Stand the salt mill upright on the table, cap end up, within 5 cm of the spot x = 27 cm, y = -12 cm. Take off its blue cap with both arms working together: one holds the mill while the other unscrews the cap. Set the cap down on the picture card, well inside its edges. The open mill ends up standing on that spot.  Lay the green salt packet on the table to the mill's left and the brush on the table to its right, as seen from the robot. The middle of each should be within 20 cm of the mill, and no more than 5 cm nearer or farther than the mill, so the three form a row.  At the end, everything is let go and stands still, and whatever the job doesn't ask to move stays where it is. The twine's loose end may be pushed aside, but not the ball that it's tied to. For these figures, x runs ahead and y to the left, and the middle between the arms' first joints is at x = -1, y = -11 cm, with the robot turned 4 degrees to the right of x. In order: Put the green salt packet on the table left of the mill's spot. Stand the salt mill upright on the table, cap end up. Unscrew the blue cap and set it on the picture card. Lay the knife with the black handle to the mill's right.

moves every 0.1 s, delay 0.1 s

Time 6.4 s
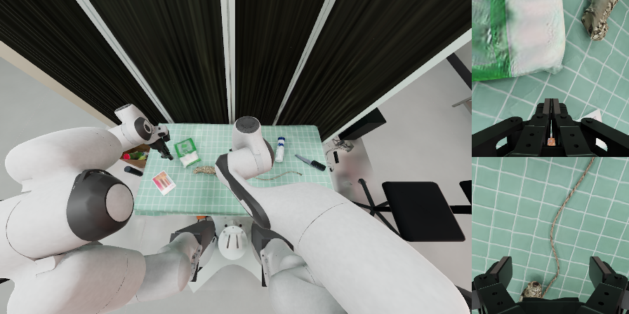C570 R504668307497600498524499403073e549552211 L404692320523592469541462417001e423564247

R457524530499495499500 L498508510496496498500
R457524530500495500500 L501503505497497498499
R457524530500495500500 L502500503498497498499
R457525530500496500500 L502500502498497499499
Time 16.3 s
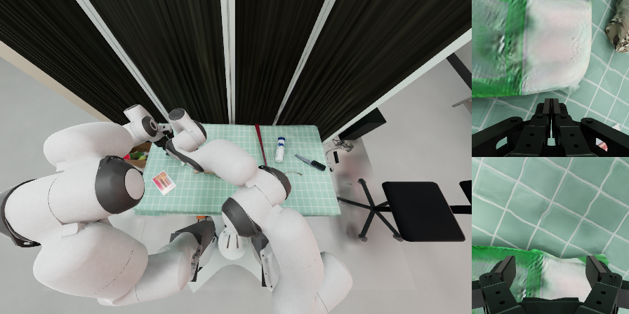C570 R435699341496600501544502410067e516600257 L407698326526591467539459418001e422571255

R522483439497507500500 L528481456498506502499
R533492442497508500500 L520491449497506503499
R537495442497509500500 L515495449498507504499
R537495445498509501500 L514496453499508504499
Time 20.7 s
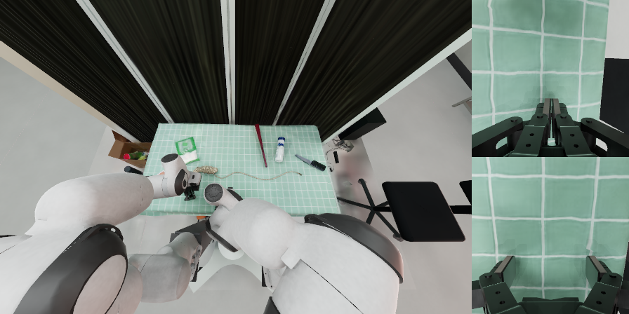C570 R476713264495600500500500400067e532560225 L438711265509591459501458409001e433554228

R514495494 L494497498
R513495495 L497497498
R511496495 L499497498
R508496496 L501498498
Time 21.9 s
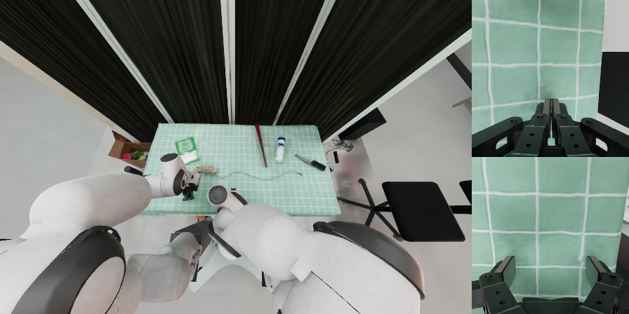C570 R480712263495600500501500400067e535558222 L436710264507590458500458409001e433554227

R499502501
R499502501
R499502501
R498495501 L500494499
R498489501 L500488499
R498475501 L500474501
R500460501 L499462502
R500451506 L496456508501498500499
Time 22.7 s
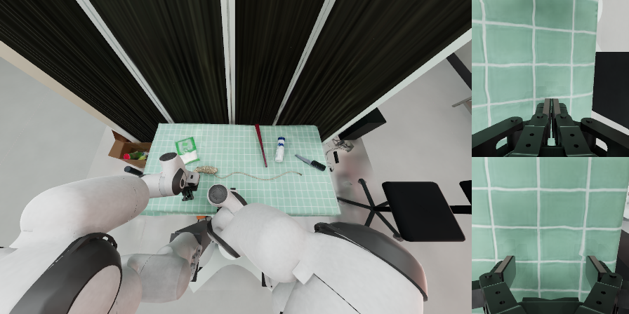C570 R478710263493600500500500400067e536557220 L436707264508590457499457410001e433553223

R499446511500498498500 L492454514502497501499
R496456519500497498500 L486465524501495501499
R492468526500496498500 L481476533501493502499
R488483533499495498500 L476489539500492502499
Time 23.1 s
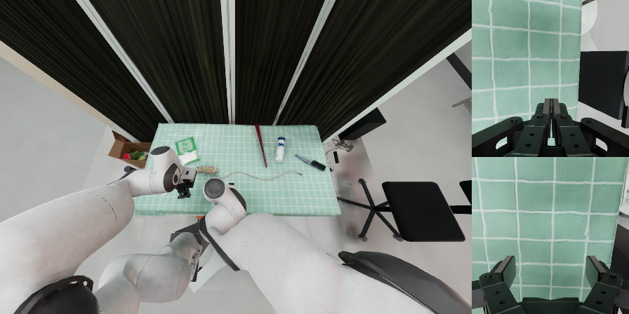C570 R476697268493600501502501400067e540554212 L434695267509591459500458409001e432550213

R486494537499494497500 L473498543499491502499
R484501542498494497500 L472504545498491501499
R483506545498493497500 L472507547497492501499
R482508547498493497500 L472509548496492501499
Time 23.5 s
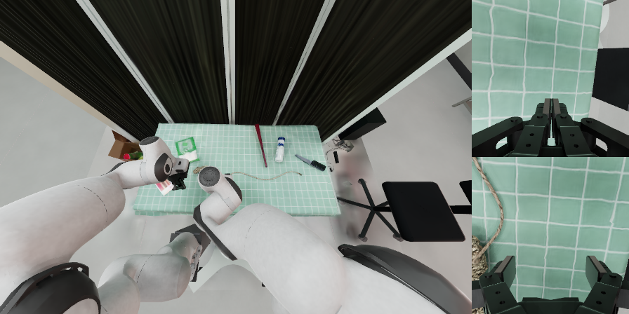C570 R472692278492600501507502400067e540555216 L427691278512592462507461408001e430551216

R482509548498493497500 L473510549496492501499
R481508549498493496500 L473510550497492500499
R481507549498493496500 L474510550497492500499
R481507549499493496500 L475510550497491499499
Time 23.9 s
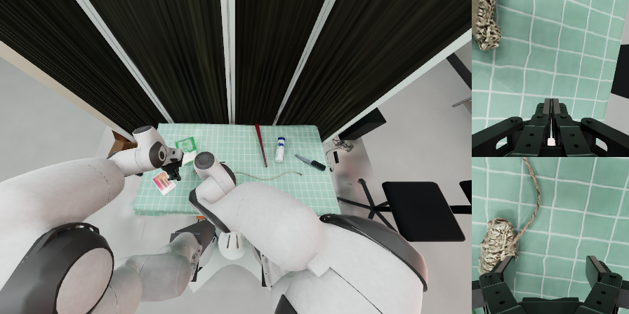C570 R466693291492600500513501401067e536559226 L419692290513592462514460409001e429554227

R481507549499493497500 L476510551497491499499
R482507549499493497500 L477510552498490498499
R482506550499493496500 L478511552498490498499
R482506551499493496500 L479511552498490498499
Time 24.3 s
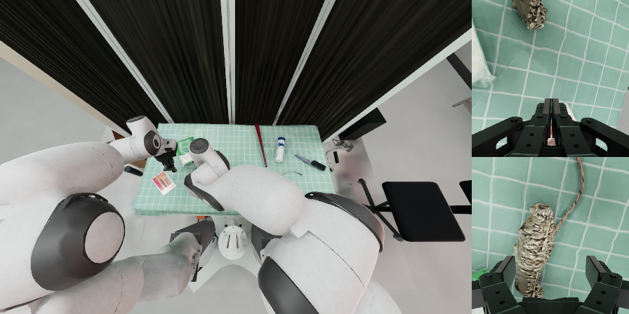C570 R460694304492600499519501402067e533565235 L411692302515591462520460411001e427558236

R481506551500494496500 L479512552498490498499
R481506551500494496500 L479512551498490498499
R481507550500493496500 L480512551498490498499
R481507551500493496500 L483512546498490498499
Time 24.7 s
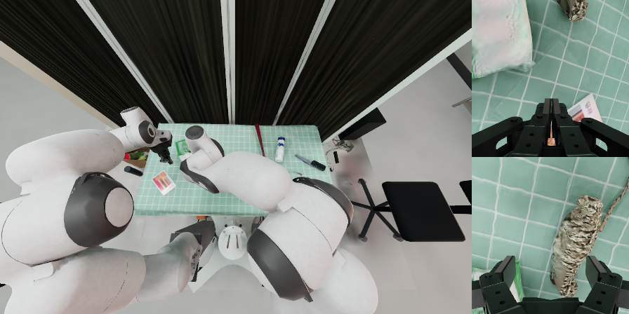C570 R454694317492600499525501403067e529573243 L403692314517591463526460412001e424563245

R481506550500493496500 L487512540498491497499
R486506538500495496500 L493512530498493497499
R488505535500495496500 L497511522499495497499
R489505531501496495500 L500510516499495498499
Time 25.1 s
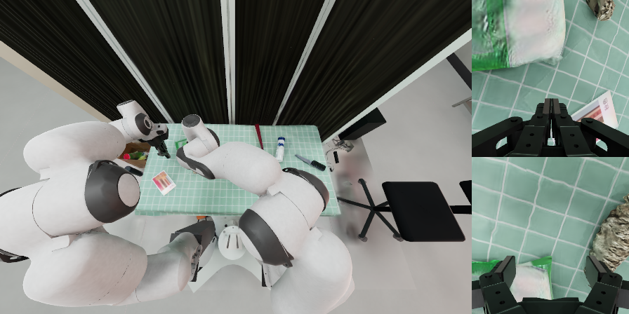C570 R449695329491600498530501405067e526581250 L398693323519591463530459414001e422569252

R490503529501496495500 L502509513499496498499
R491503524501496495500 L503508511499496497499
R492503521501497495500 L503508510499496497499
R494502519501497495500 L503508509500496497499
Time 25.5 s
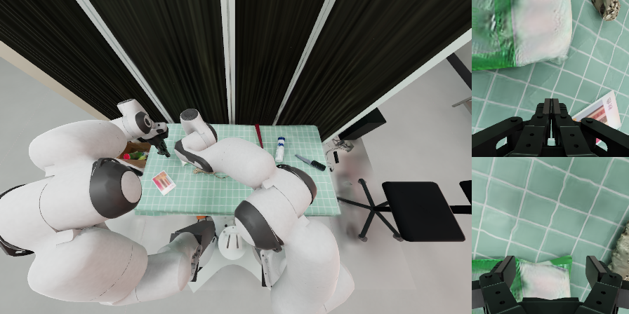C570 R446696336491600497533500405067e524587254 L398693324519591463531459414001e422570254

R495502517501497495500 L503508509500496497499
R496501516502497495500 L503508508500496497499
R497501514502498495500 L503508507500497498499
R498501511502498494500 L502506505
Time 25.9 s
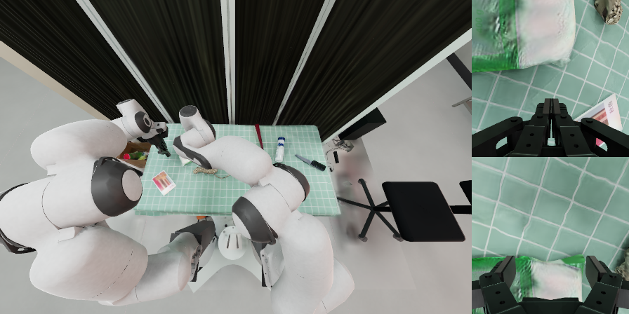C570 R444696340490599497534500406067e523592256 L398694325521591464532459415001e421571254

R499501511501498494500 L503503504
R499501511501498494500 L502500502
R499501510501498495500 L502498501
R500501508502498495500 L501498500
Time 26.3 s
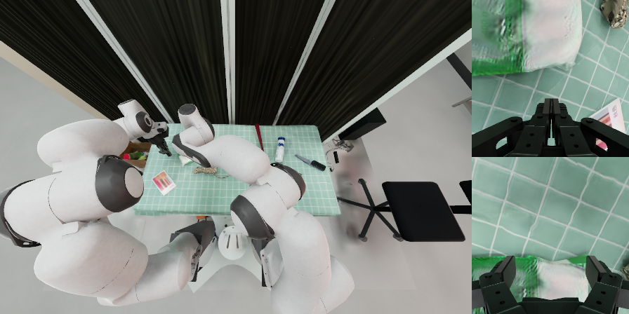C570 R443697342491600496535500406067e522594257 L398696327522591464533458415001e421572256

R501501505502499495500 L500498499
R502500503502499494500 L500499498
R502499503502499494500 L500499498
R502499503502499494500 L500499498
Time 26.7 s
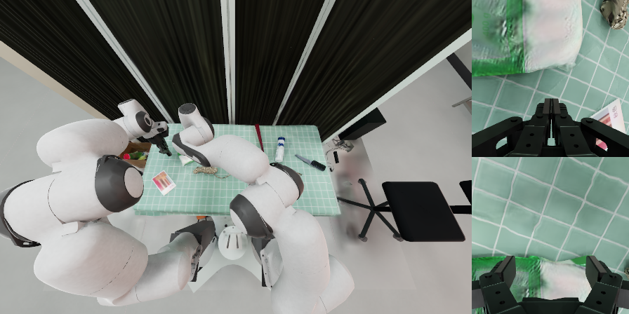C570 R443697343491600497536500407067e521595258 L398695327522591464533458415001e420572256

R501499502501500496500 L500499498
L501499498
R501501501 L501499498
R502501501 L500499498
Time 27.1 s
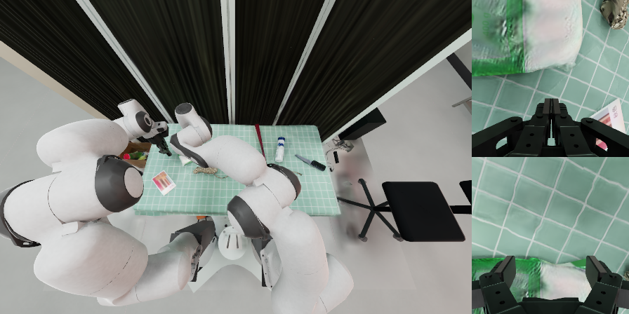C570 R443696343495600498537500407067e520596257 L398695327522591464533458415001e420572256

L500499498
L500499498
L500499498
L500499498
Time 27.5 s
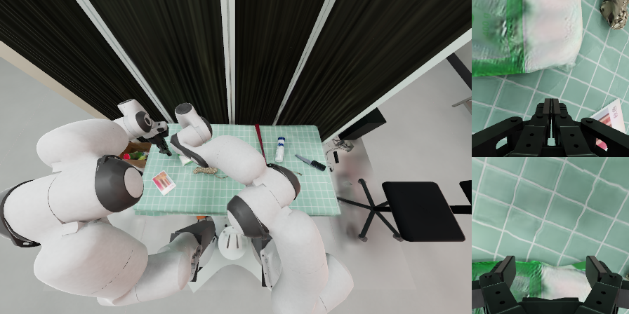C570 R443697344495600498536500407067e519597258 L398695327522591464533458415001e420572256

L500499498
L500500498
hold
hold
hold
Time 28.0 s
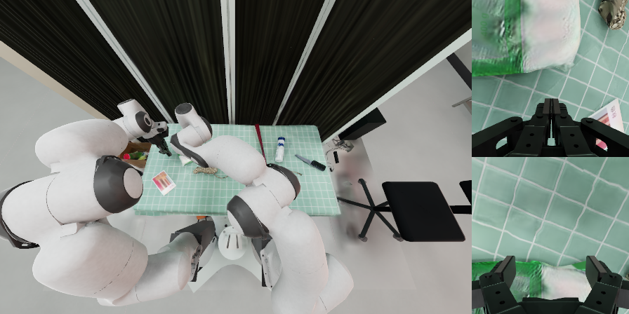C570 R443697344495600498536500407067e519597258 L399695326523590464533458415001e420572256

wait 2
R500503499 L500503501
R499506499 L500507501
R498515499 L502516502
R497523499 L503524503
R496531499500499500500 L504532505500499501499
R494533501 L504535506
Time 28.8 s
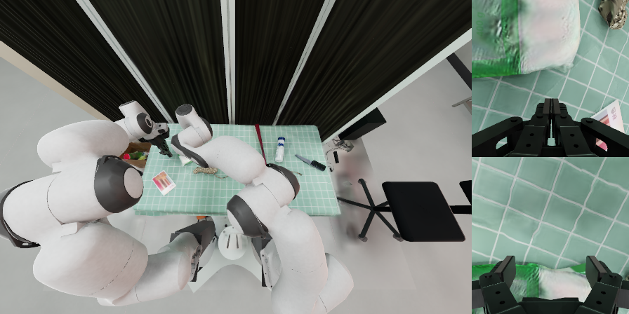C570 R444700343496600497536498407067e519598258 L399697326522590463533458416001e420573256

R492528503 L504532507
R491523505503499501500 L504528508
R491518506503499501500 L503523509
R492515507503499501500 L503520509
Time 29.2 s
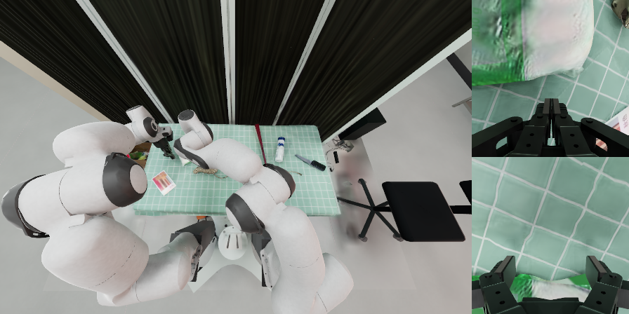C570 R443708341497600495537497407067e518602259 L400705325522590462533457416001e420575259

R493512507503499501500 L502516509
R494512507503499501500 L502515510
R494512507503499501500 L502515510
R494512506503500501500 L502516510
